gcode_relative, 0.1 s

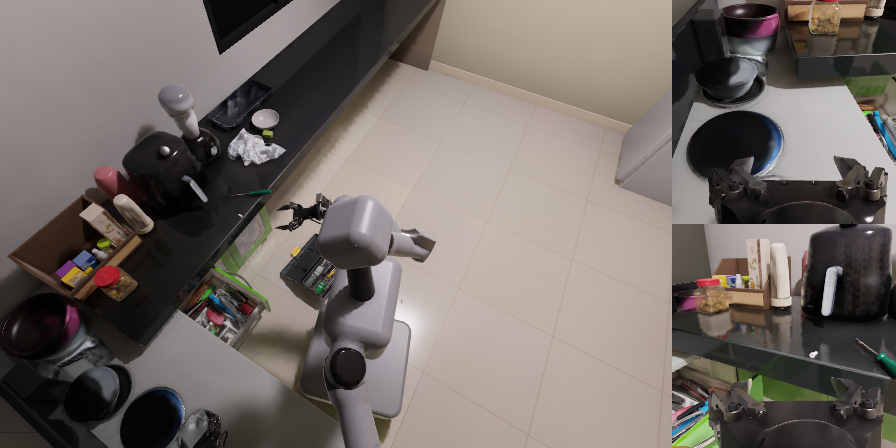R 413 -326 60, 93 24 -29, 25 -97 -1, 88. L 412 441 57, 74 -33 -58, -39 -92 3, 88. Camera -15 353 1253, 13 -51 -85, -97 -24 0

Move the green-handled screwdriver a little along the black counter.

T1 G91 G1 X7.6 Y-10.3 Z-1.6 A-0.7 B2.0 C0.5 S79.3
